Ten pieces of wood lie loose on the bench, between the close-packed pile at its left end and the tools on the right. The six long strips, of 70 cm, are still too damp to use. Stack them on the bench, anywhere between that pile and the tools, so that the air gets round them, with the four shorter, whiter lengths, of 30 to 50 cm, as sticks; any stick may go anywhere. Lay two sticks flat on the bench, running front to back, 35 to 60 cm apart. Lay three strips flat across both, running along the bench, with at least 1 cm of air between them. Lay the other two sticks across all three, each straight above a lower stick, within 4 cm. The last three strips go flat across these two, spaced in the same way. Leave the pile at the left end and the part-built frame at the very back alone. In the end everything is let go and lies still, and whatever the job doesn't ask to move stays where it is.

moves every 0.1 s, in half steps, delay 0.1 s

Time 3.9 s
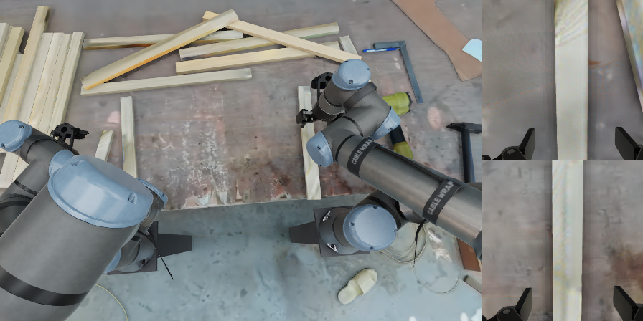C572 R559706346499600504600501501088 L362713310500600500599500489087

R500540474493502498500
R500520487
R499510493
R499504496
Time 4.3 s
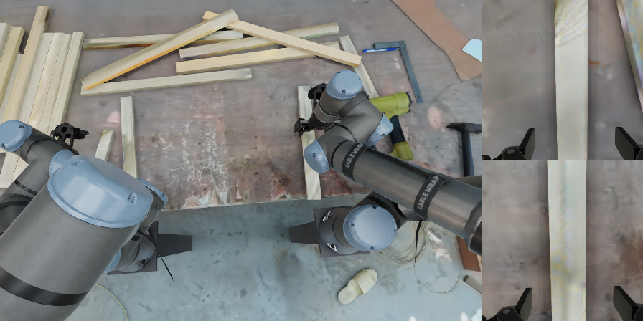C572 R559713342500600500600500500088 L362713310500600500599500489087

hold
hold
hold
hold
L500508500500500500477
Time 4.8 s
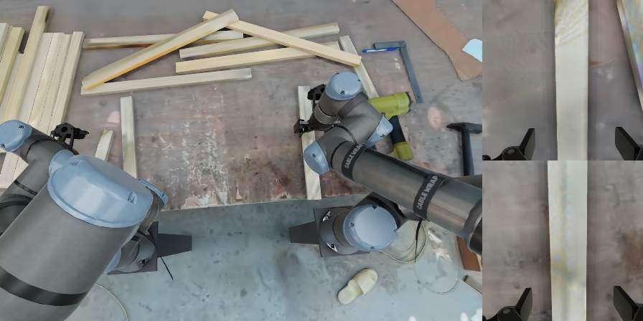C572 R559713341500600500600500500088 L362713310500600500599500489087

L502516499500500500477
L502524499500500500477
L502530496
L500534497500500500490
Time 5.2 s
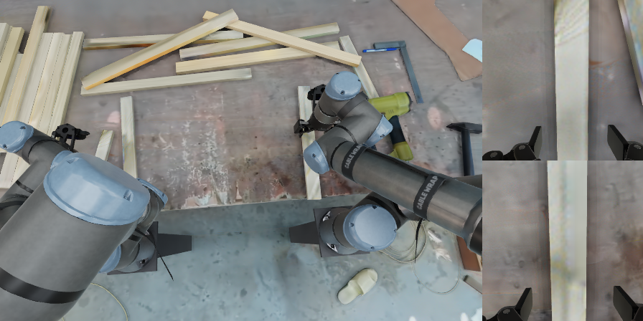C572 R559713341500600500600500500088 L362714310500600500599500489069

L500534497
L502536499
L500536500
L500532500
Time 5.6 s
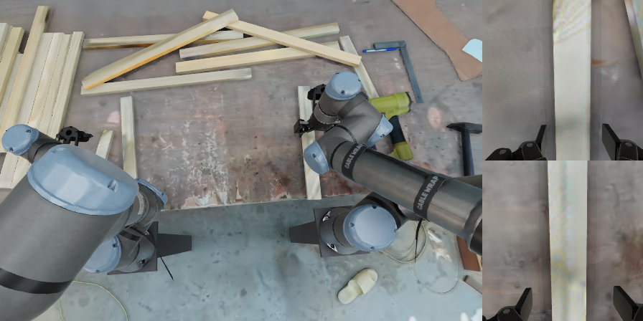C572 R559713341500600500600500500088 L362718310500600500599500489064

L500528500
L500518500500500500489
L502512499500500500489
L502506499500500500480
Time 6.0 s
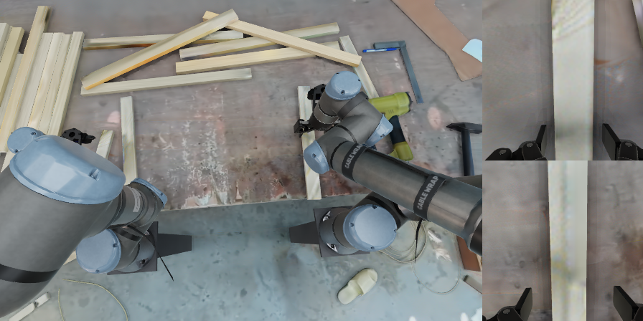C572 R559713342500600500600500500088 L362721310500600500599500489064

L502502499500500500480
L500500500500500500460
L500500500500500500460
L500500500500500500460
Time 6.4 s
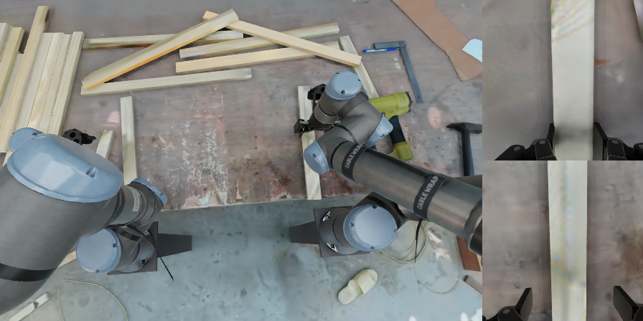C572 R559713342500600500600500500088 L362722310500600500599500489045

L500498500500500500460
L500486500500500500461
L500472500500500500461
L523448512500500500461
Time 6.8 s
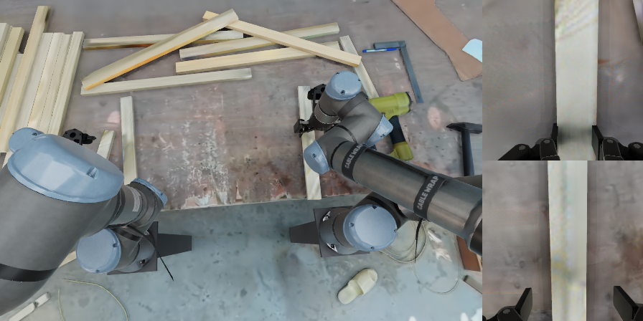C572 R559713342500600500600500500088 L362722310500600500599500489038

L543426525
L569416537
L586410546
L571430538
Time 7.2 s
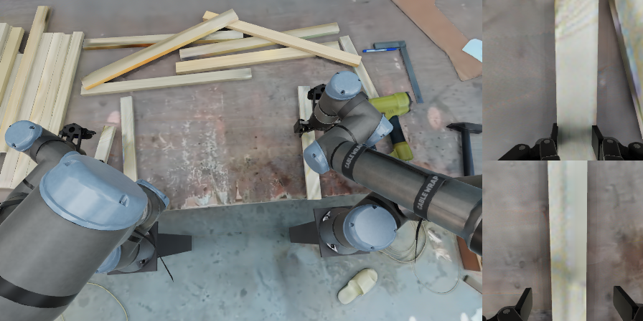C572 R559713342500600500600500500088 L367714312500600500599500489038

L551452528
L528472516
L515486509
L507492505
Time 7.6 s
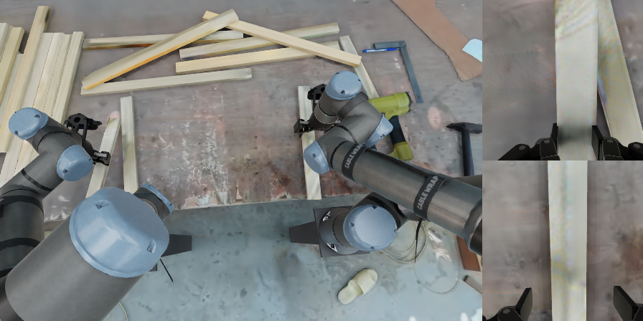C572 R559713342500600500600500500088 L374708316500600500599500489038

L503496503
hold
hold
hold
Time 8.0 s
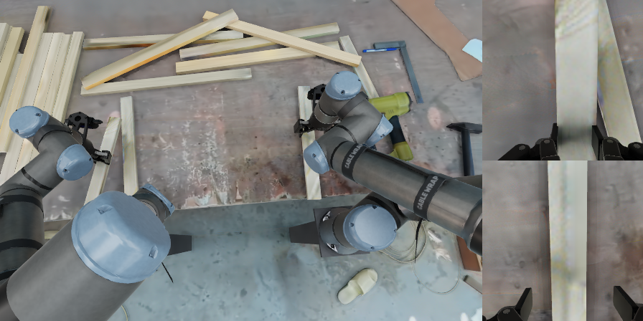C572 R559713342500600500600500500088 L374707316500600500599500489038

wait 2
L503500503
L513500516500498500490
L529502536500494500490
L552504558500492500490
L576508582500490500490
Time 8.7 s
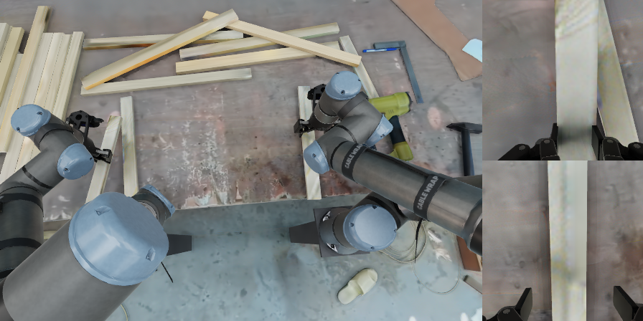C572 R559713342500600500600500500088 L376707318500600500599500490038

L605512598499488498490
L632518610499486498490
L658524614499484498490
L681530611500484500490
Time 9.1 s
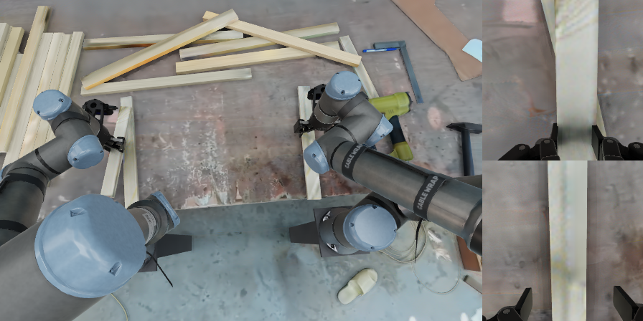C572 R559713342500600500600500500088 L389708331500600500600500496038

L697536601500484500490
L705540586500484500490
L704542569500486500490
L691540552500488500490
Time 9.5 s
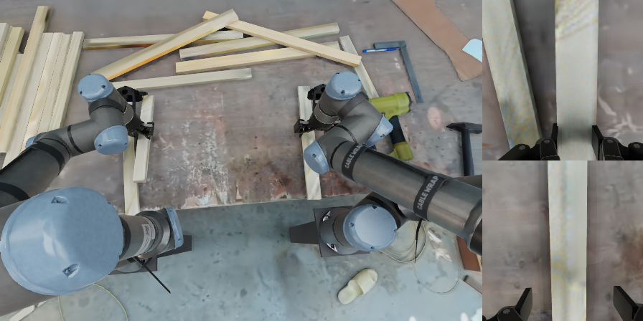C572 R559713342500600500600500500088 L409712342500600500600500501038

L664536535500490500490
L624528521500492500490
L583518510
L548512505
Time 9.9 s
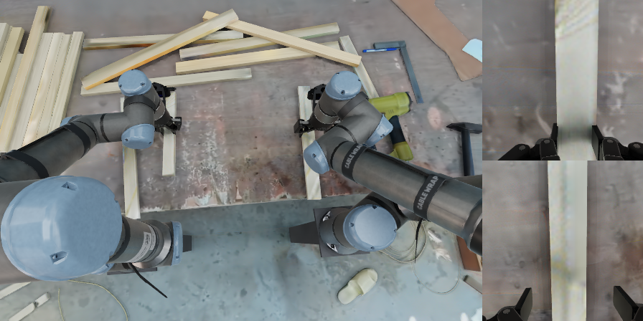C572 R559713342500600500600500500088 L429716347500600500600500506038

L525506503
L513504500
L506502501
hold
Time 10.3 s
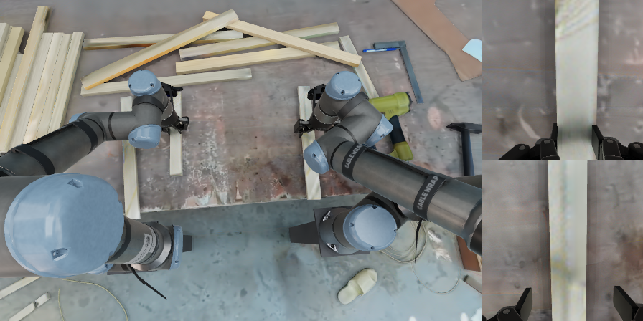C572 R559713342500600500600500500088 L433717348500600500600500507038

hold
hold
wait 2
R498508501500500500484
R498518501500500500484
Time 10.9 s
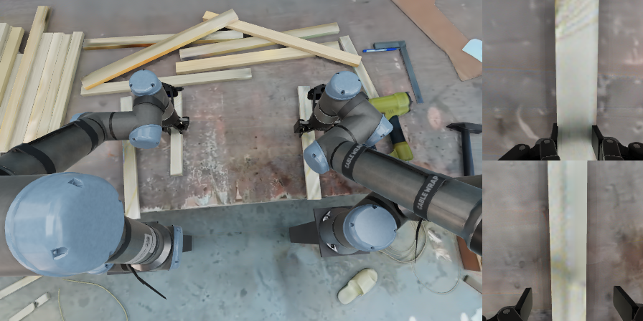C572 R559713342500600500600500500088 L433717348500600500600500507038

R497524500500500500484
R496530501
R496532501
R496534501
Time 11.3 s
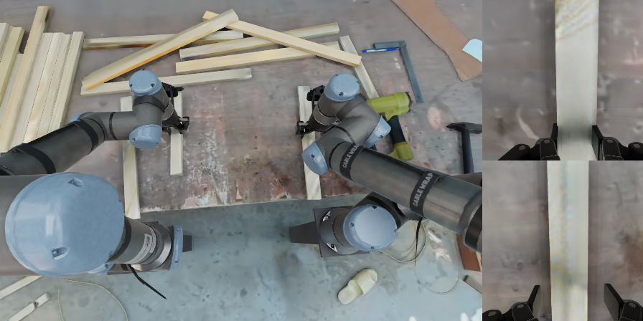C572 R559715342500600500600500500072 L433717348500600500600500507038

R497534500 L502506499
R497536500 L502510499
R500532500 L502516499
R500528500 L502522499
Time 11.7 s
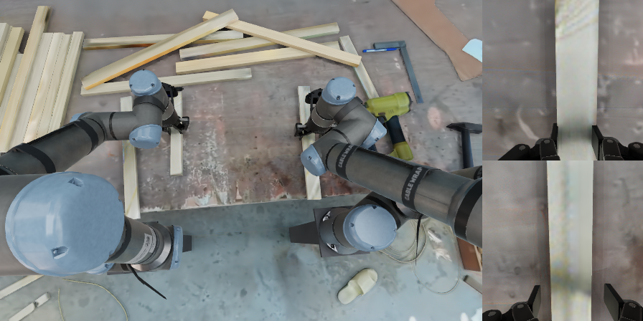C572 R559719342500600500600500500072 L433717348500600500600500507038

R500518500500500500489 L502524499
R500512500500500500489 L502524499
R500506500500500500480 L502520499
R498502501500500500480 L500516497
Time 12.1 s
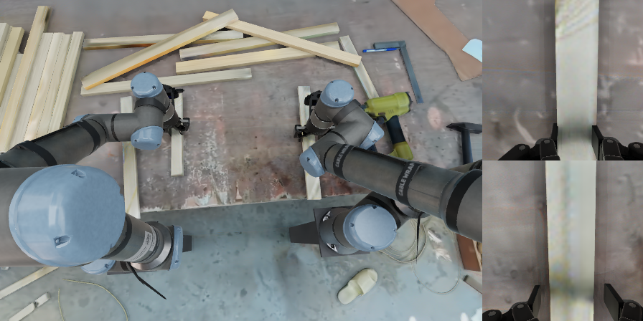C572 R559722342500600500600500500067 L433720348500600500600500507038

R498500501500500500460 L500512497500500500517
R498500501500500500460 L500508497500500500517
R498498501500500500460 L502506499500500500517
R498498501500500500460 L502504499500500500517
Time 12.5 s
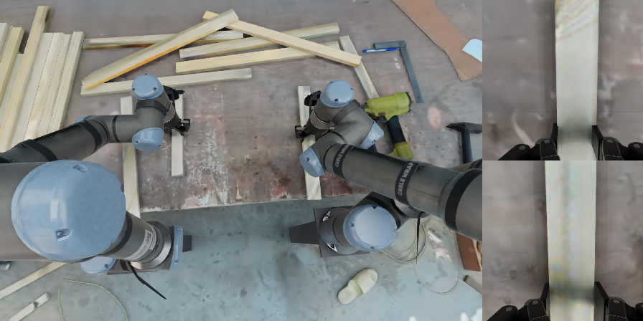C572 R559722341500600499600500500049 L433721348500600500600500507039

R498484501500500500460 L502490499500500500514
R498470501500500500460 L502474499
R493444521501500502460 L497446515498500501524
R487422538 L492420535500500500524
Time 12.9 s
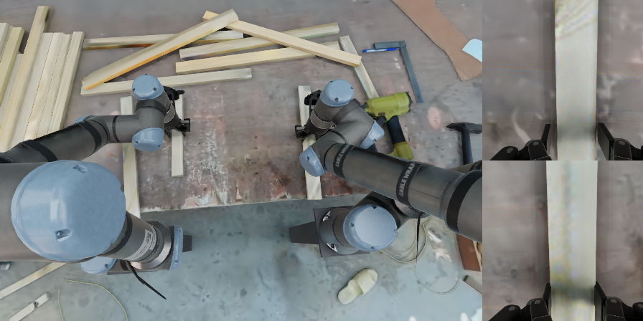C572 R559721342500600499600500500048 L433721348500600500600500507055

R489432537 L494430533500500500524
R493448529 L494446528500500500524
R495468517 L497466518500500500511
R498482510 L498482510
